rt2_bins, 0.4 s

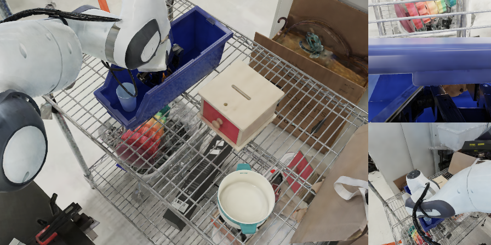R 746 273 26, 12 -3 -99, 99 -3 13, 35. Camera 315 -229 903, 37 37 -86, 71 -71 0

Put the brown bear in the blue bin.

0 128 128 128 129 128 128 255
